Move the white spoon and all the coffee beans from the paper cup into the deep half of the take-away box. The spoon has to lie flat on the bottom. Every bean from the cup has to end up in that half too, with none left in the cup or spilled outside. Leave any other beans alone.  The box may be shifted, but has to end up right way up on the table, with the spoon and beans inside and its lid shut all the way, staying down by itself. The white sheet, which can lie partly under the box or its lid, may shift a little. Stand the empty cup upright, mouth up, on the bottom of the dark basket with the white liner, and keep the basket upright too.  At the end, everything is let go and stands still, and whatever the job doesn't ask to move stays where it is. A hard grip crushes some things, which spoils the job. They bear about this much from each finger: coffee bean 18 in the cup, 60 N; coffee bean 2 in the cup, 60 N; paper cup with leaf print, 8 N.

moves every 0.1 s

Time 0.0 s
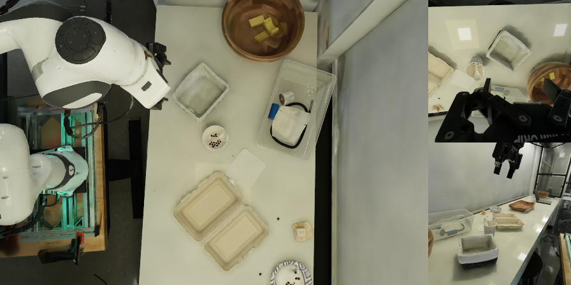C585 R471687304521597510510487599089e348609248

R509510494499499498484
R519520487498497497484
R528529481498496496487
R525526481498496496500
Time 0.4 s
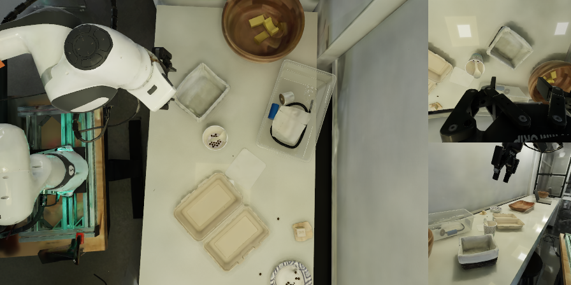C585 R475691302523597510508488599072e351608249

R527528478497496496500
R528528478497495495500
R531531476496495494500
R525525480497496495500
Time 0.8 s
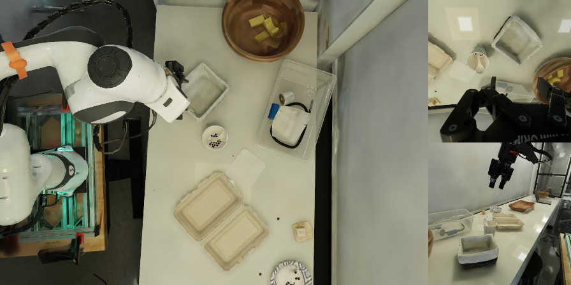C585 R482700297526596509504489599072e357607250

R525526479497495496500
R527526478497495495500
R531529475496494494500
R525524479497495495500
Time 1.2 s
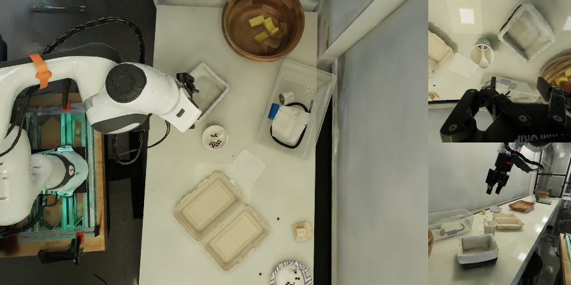C585 R490707292530595508500491600072e364606250

R525527480497495496500
R527527479497495495500
R531530476496495494500
R525525480497495496500
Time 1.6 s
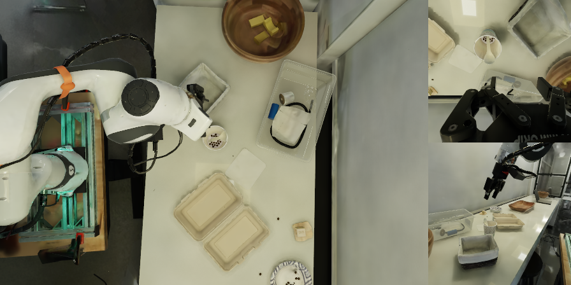C585 R497715287534594507496494600072e373606251

R525527480497495496500
R527527480497495496500
R529526479497495495500
R526523482497495496500
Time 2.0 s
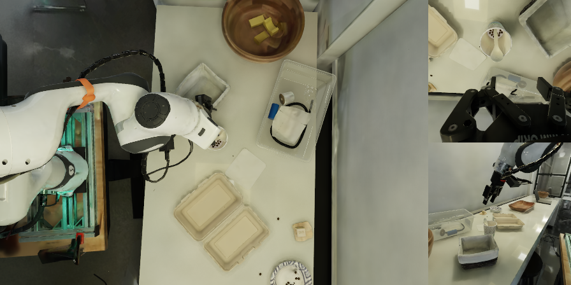C585 R502722282536593507493496600072e380607250

R524520484497496496500
R522516487498496496500
R520512488498497497500
R517510489498497497500
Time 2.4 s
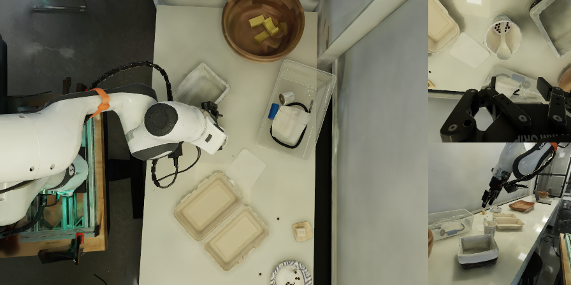C585 R508728279539592506490498599072e388609249

R516508490498497497500
R514507491499498498500
R511504493
R510504493499498498500
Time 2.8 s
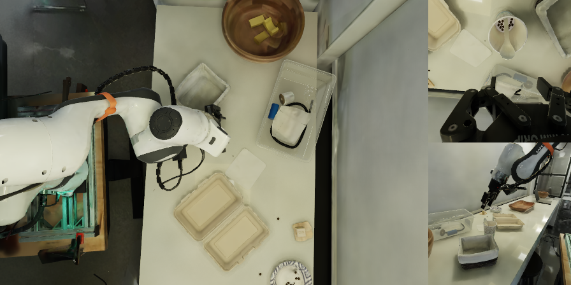C585 R510731277540592506489498599072e392610249

R511504493498498498500
R511505492498497498500
R510504492499498498500
R509503493
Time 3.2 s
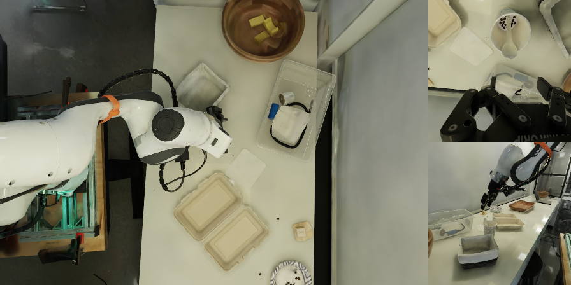C585 R512732277540591506488499599072e394610249

R507501494
R506500495
R505499495
R505499495
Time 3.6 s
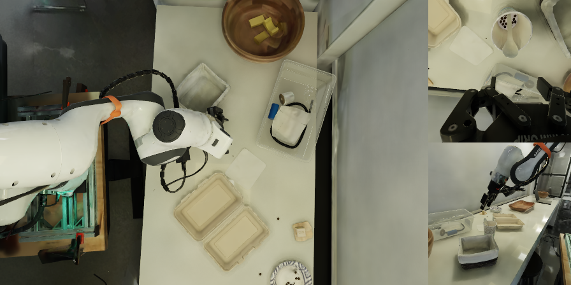C585 R512732276541591506487499599072e394611249

R504499495
R503500497
R501500499
R500500500
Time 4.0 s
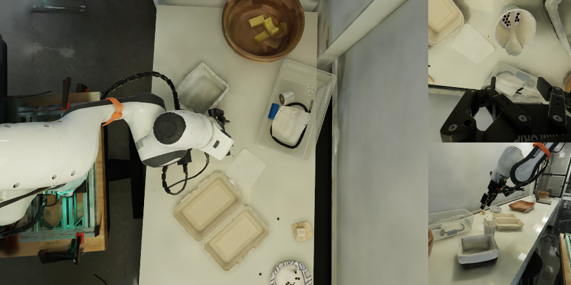C585 R513732275542591506486500599072e395611248

hold
hold
R495512501500500500486
R491523502500500500486
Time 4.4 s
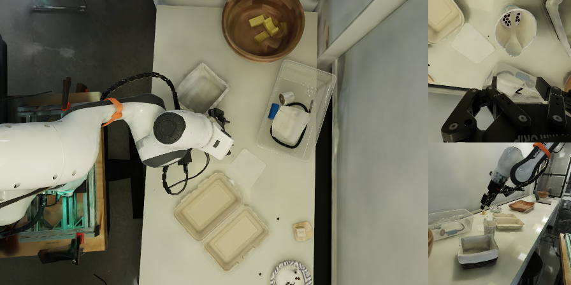C585 R513733275542591506485501599064e396611248

R490536502500501500490
R489544502
R493542503
R496537505502502501500
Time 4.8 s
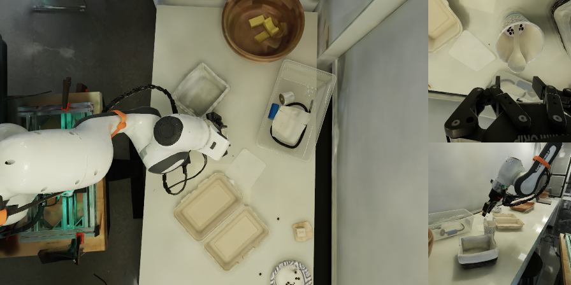C585 R511744274542591505484502599059e403614248

R501529506502502501500
R505522506
R508516506
R508513506
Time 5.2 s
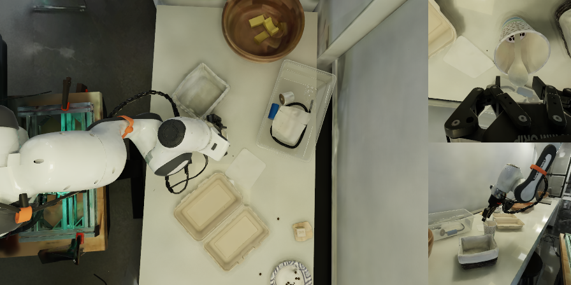C585 R512752275541591506484501599059e409617249

R506508505
R504504505
R502501504
R501499504
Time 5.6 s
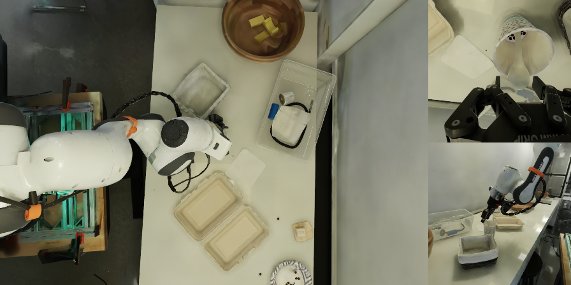C585 R513754275541591506484501599059e411618249

R500499503
R499499503
R499499502500502500460
R499499501500501500460
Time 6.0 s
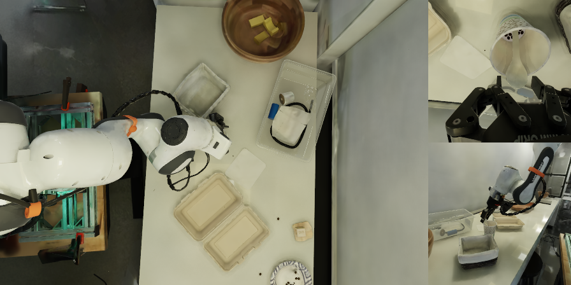C585 R513753276541591506486500599051e411618250

R499499500500501500460
R499499499500500500460
R500499498500500500465
R499499499500500500467
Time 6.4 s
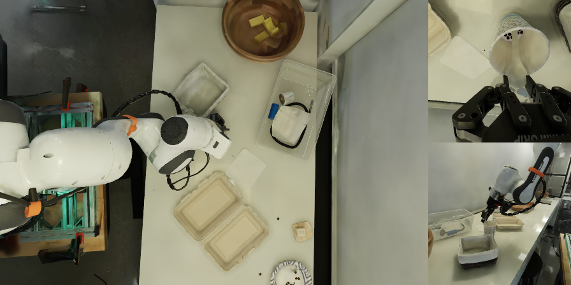C585 R513753276542591506486500599035e411618250

R499499499500500500466
R499499499500500500466
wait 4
R499476499
R499453499
R498432498
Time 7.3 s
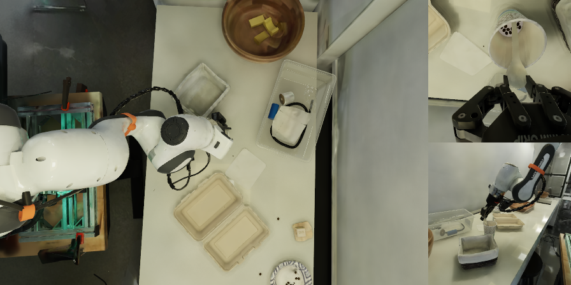C585 R515747277542590507487498599035e407616249

R495419497
R489417495497498502490
R486420494497497504490
R484454483494493510490
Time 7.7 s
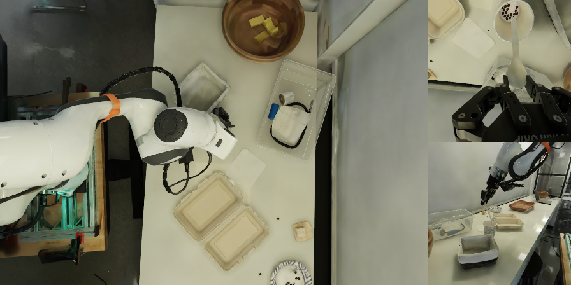C585 R515724275542591505487500599035e392610248

R485485472492490516490
R488514466491488520490
R493531465492488522490
R498530475495490518490
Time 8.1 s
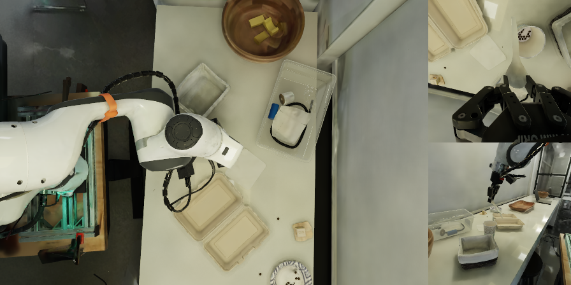C585 R509723264525597499478507597035e389609248

R502532476495490518490
R502534474494489519490
R503528479495490516490
R504529476494489517490
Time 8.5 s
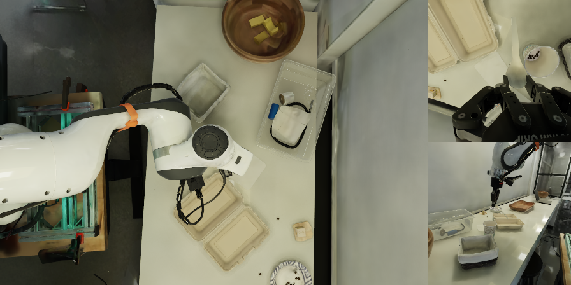C585 R507732256509599494469508595035e397612246

R503531473493489518490
R503526478495490516490
R503529476495490517490
R502531473494489518490
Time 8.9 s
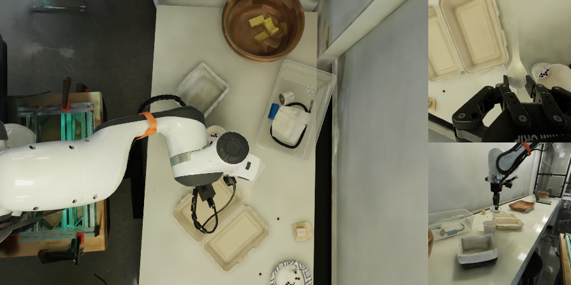C585 R506739247494599487459509591035e406616244

R503527477495490516490
R504529476495490517490
R503532474494489518490
R503527478495491516490
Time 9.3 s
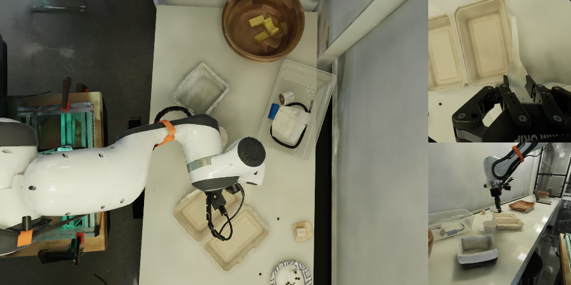C585 R504746238480596479450509586035e415621242

R503529478495491517490
R503529478495490517490
R503527479495490516490
R504521488497493512490
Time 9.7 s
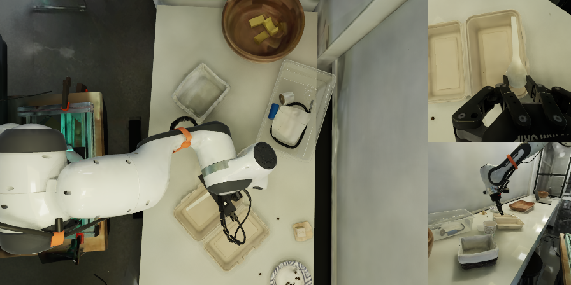C585 R503753230468590471443506582035e423628241

R504519491497494510490
R504516493497494510490
R503514493497494509490
R503513494498494509490
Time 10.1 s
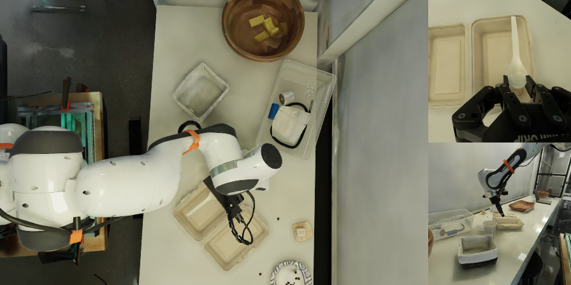C585 R503756226463587467439504579035e428632240

R502513495499495508490
R502512496499495507490
R502511496499496507490
R502511497499496507490
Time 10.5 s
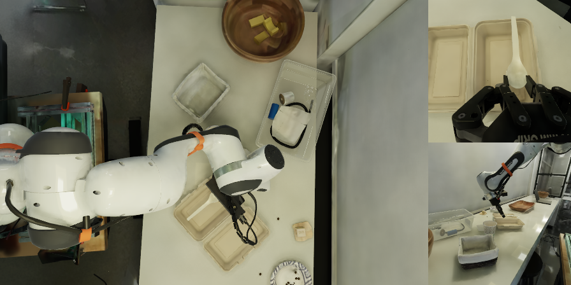C585 R503758224460585465437503578035e430635240

R502511497499496507490
R502509499499496505490
R502508502500497504490
R502506503500497503490
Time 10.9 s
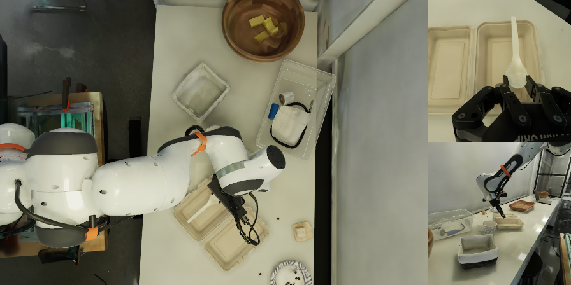C585 R503760222458583463436502577035e432637240

R502504504500498503490
R502504504500498503490
R501504504500498503490
R501505504501498502490
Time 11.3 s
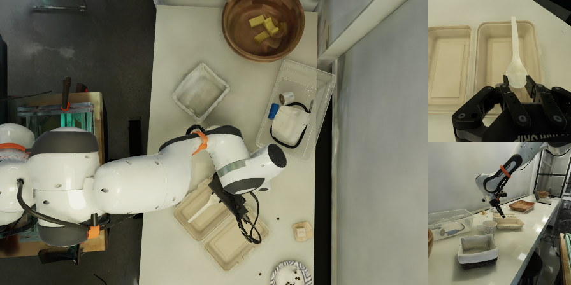C585 R503760223457582462435501576035e433638241

R501504503
R500502501
hold
hold
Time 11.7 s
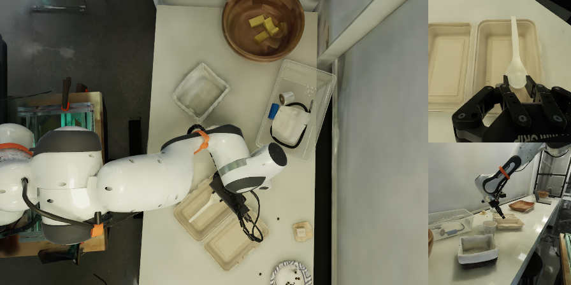C585 R504761223457582462434500575035e434639241

hold
hold
R499500502
R499500502
R499500502
R499500502
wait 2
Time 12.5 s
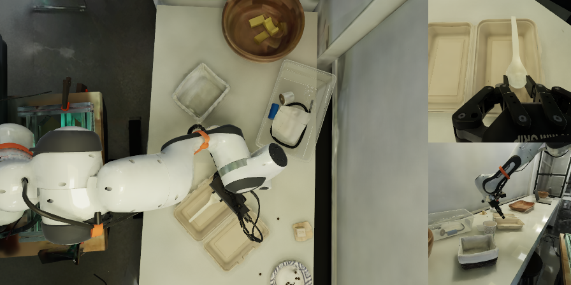C585 R504761223457582462434500575035e434639241

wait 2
R499513500
R499525500
R499526500
R500532499
R502532498
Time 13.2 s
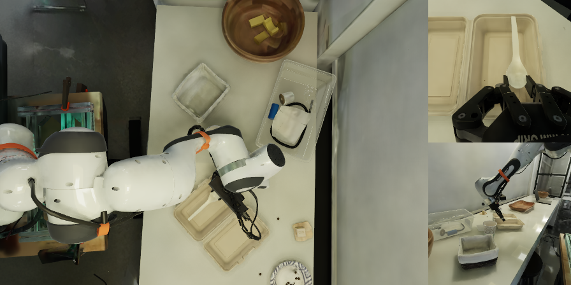C585 R502767224456582463434498575035e435642241

R504530497499501498490
R505525497
R506522497498501498490
R507519497498501498490
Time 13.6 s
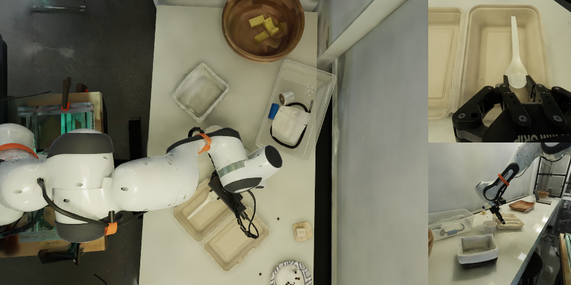C585 R501773224455582464434497575035e437644241

R508517497498501497490
R508517497498501497490
R507514497497501497490
R507514497497501497490
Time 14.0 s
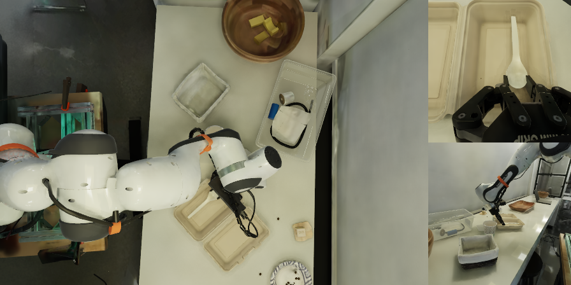C585 R502776224455582464435497576035e438647241

R507514497497500497490
R507513497497500497490
R507511496497500498490
R507509496497500498490
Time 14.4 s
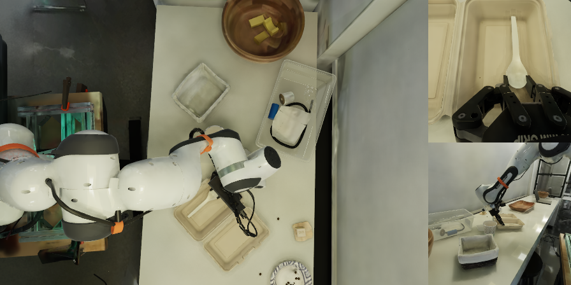C585 R502778224455582464435497576035e439648241

R508507496497500498516
R507506496497500498516
R506506496497500498516
R505505496497500498509
